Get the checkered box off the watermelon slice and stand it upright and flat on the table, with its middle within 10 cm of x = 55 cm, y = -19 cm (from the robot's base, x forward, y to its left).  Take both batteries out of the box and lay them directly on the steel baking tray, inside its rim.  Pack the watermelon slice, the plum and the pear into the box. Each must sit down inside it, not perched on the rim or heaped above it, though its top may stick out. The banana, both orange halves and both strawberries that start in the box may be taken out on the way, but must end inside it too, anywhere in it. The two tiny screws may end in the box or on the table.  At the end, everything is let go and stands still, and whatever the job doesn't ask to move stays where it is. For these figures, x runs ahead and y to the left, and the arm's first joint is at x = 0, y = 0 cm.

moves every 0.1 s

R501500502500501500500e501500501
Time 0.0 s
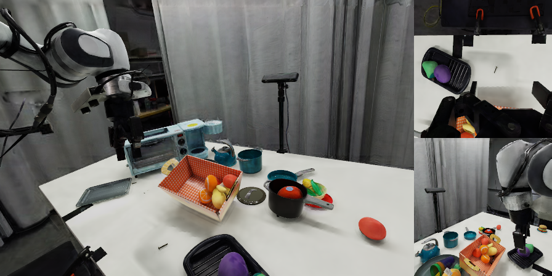C519 R439550368503594467422523558087e378440297

R505501508502505499500e505500505
R510502516504511498500e510500512
R518504528506518497500e517500519
R526506538508525496500e525501528
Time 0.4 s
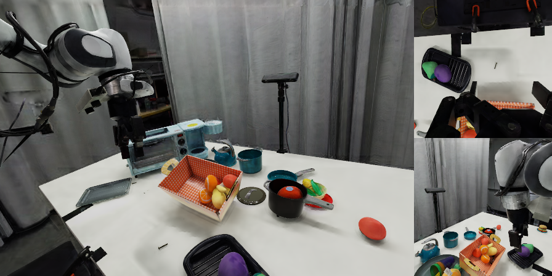C519 R442550372503595470429524566087e380440299

R533509547510531496500e533502535
R539512553511536497500e539505540
R545514558511540497500e545508543
R551517560512544498500e550511544
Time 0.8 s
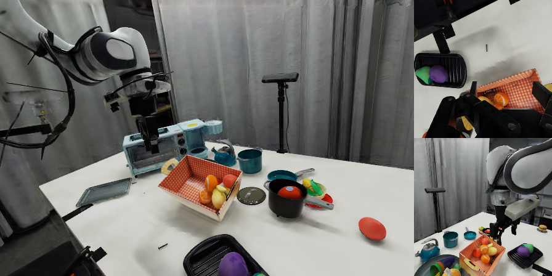C519 R453553385500598480457518588087e388441307

R555519561512546499500e553515544
R559522559512548500500e554519542
R561523556512548500500e555522539
R561524552511547501500e554525534
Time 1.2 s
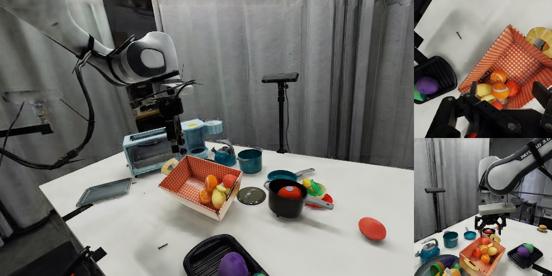C519 R467558398497600492496508600087e400445317

R558523548511545502500e552526530
R554522543511542503500e548527525
R550520538510539504500e543526521
R543517532508533504500e537524517
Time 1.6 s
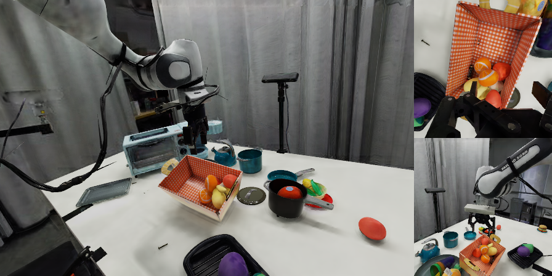C519 R485566409496600504541498591087e414452324

R534513526507527504500e530520513
R523509520506519503500e521515508
R513504515504512502500e513509505
R506500511503507502500
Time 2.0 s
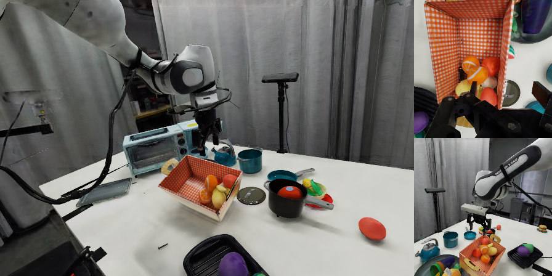C519 R492569413495599509556495583087e420456327

R502498509502505502500
R501498508502503501500
R500498506502503502500
R500499506502503502500
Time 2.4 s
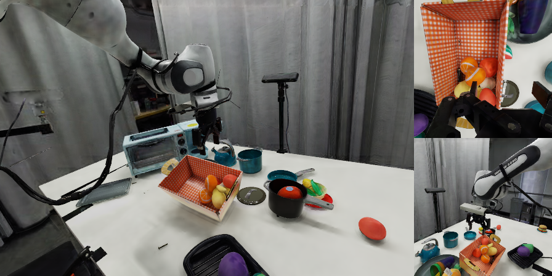C519 R493569414495599509557495582087e420456327

R501499504502502501500
R501500503
hold
hold
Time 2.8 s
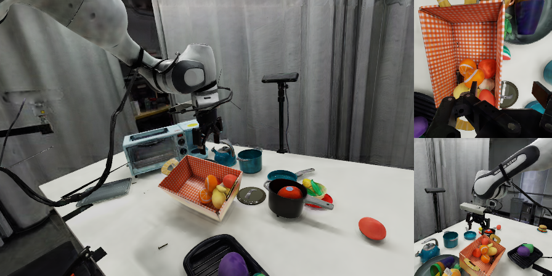C519 R493568415494599511559494581087e421457327

hold
hold
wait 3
R501510499499500500460
R503520499499500500460
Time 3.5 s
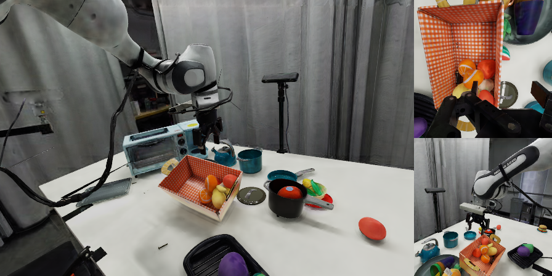C519 R493569416494599511559494581080e422457328

R504530499499500500460
R504535499499500500461
R504537499499500500472
R503537500499499499482
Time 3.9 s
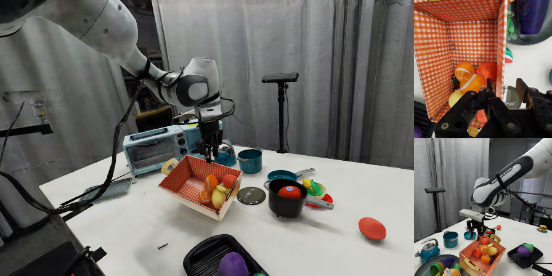C519 R493578416493599512560495580044e425460330

R502533500499499499492
R502530499
R501519498498498498464
R502510498498498498464
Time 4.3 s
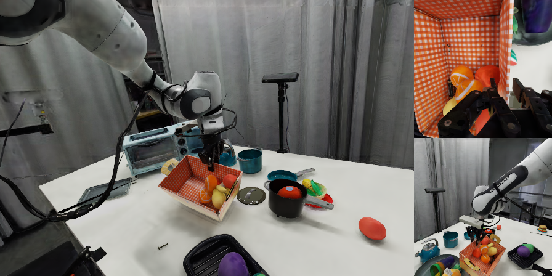C519 R493588417492599513560495580028e428464332

R502503498498498497467
R502499498498498497477
R502499497498498497487
R502499497498498498493
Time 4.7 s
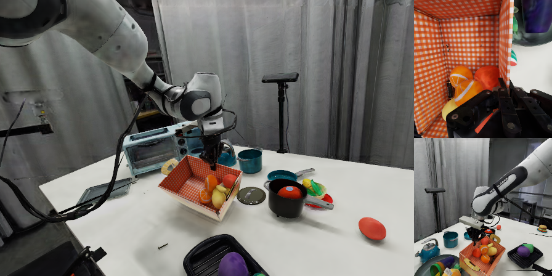C519 R493588417493599513560494580007e429464332

R502499496498498498493
R502499496498499498493
R502499496
R502499496
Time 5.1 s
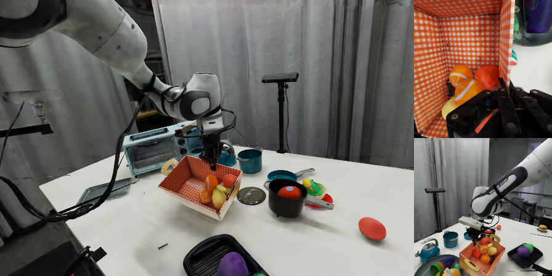C519 R493588417494599512559494581007e428464333

R502499496
R501499496
R501499496
R500499497
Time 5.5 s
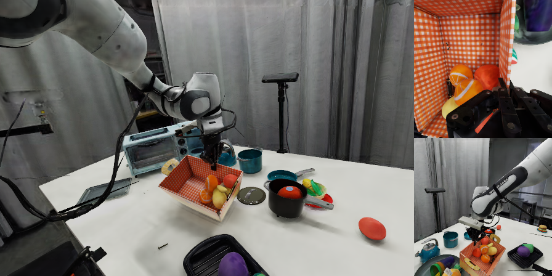C519 R494588417495599511559494581007e428464333

R500499497
R498499499
R497499500
R496499501
R496499501
R496499501
R496499501
R497499501
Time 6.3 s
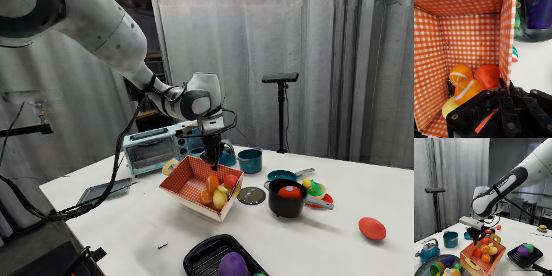C519 R494588416495599511559495581007e428464333

R497499501
R498499501
R499499501
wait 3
R502494501497500501493
R503489502493500502493
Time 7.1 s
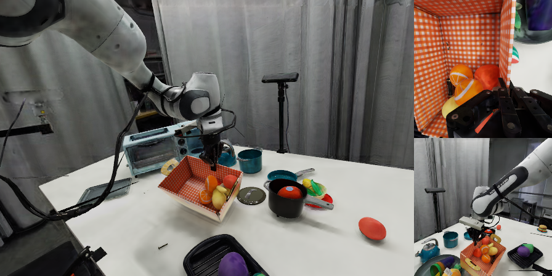C519 R493588416494599510559496581007e428464333

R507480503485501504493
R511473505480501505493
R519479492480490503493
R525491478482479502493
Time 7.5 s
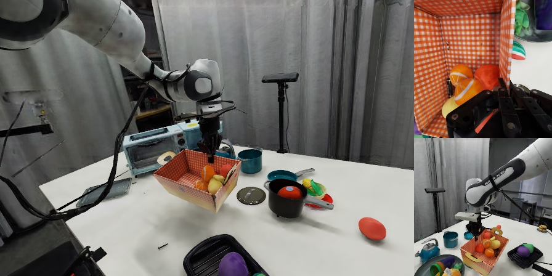C519 R493578414490599492556512582007e427465335

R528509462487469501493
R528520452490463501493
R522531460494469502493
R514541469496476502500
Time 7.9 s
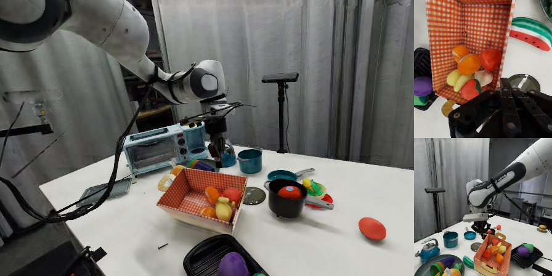C519 R499581402494598480531521593000e429466335

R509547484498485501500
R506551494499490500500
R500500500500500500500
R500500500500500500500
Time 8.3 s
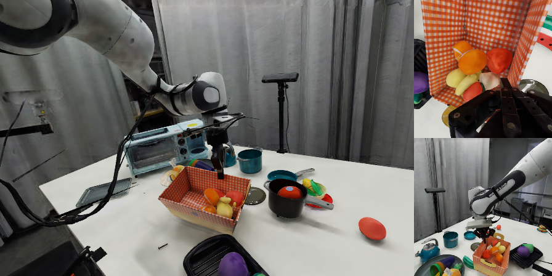C519 R499588399495598479524522594000e430468335

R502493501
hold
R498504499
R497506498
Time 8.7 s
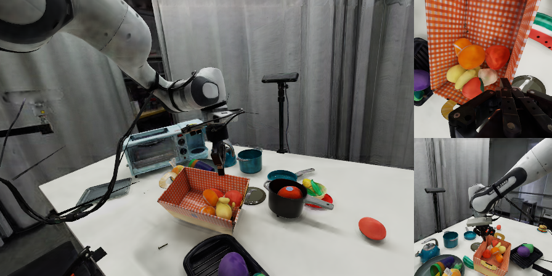C519 R500586399496598479525521595000e429466334

R498506499
R499505500
R501504501
R501503502
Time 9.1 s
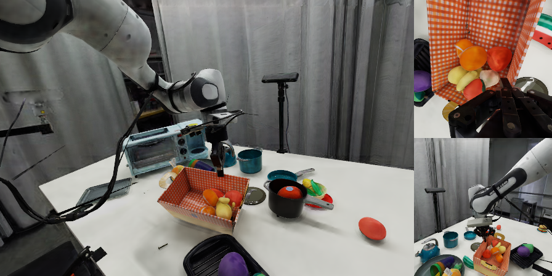C519 R499586398495598478525522594000e429466334

R501502502
R501502502
R502501502
R502501502
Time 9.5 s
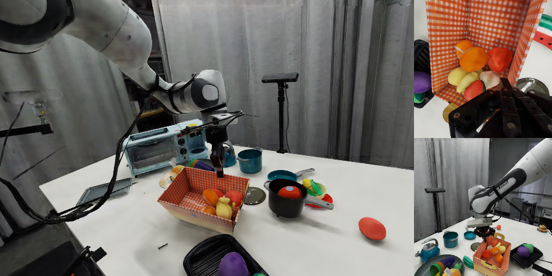C519 R499587398495597478525522594000e429467335

R502500502
R502500502
R502499502
R502499502
hold
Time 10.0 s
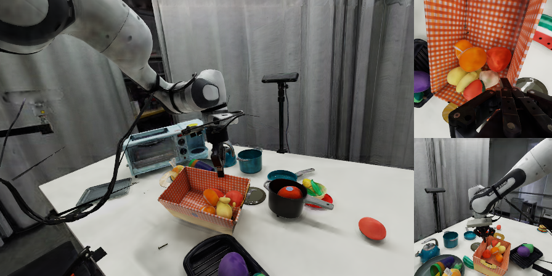C519 R499587399495598479525522594000e430467335

hold
hold
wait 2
R499491501500501500500
R498482504501502501500
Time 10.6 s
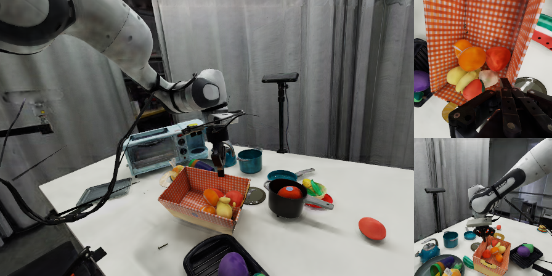C519 R500587399495598479525522594000e430467335

R496482508505507502536
R494485510508511503536
R492489510510515503533
R493492508511517503524
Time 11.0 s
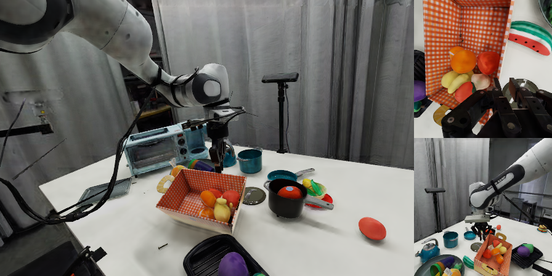C519 R498583403489598487532516593027e430467334

R494503505509515501514
R493513501506511500500
R490522498504507499500
R489528497502505499500
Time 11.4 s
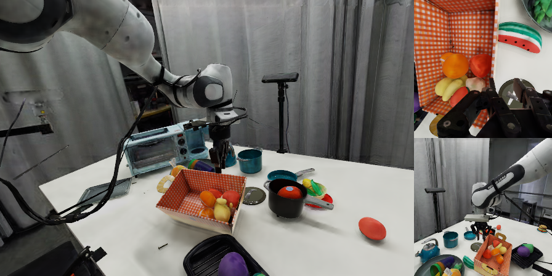C519 R499584405487599494539511591036e430467333

R486534495501505500500
R483540493500504501500
R481538491499504502464
R479536489498504503464
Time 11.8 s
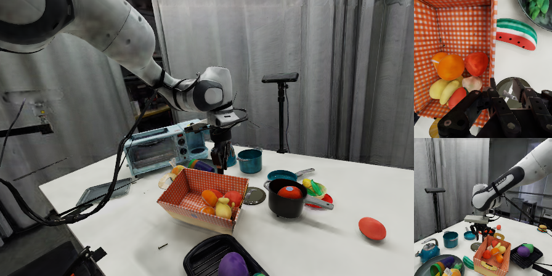C519 R501587407490599497541507591028e431467333

R478534488497503504466
R477532490497503504477
R476530493497503504487
R476527495498502503500
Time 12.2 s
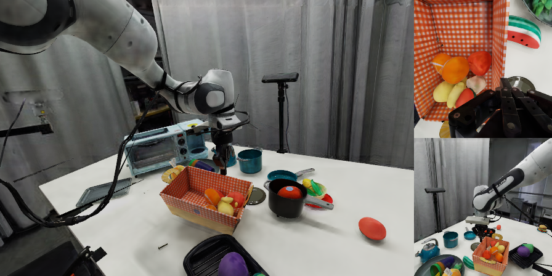C519 R502588405490599497541507591000e431468333

R475526495498502503500
R475526494498502503500
R475525494497502503500
R475525494497502504500
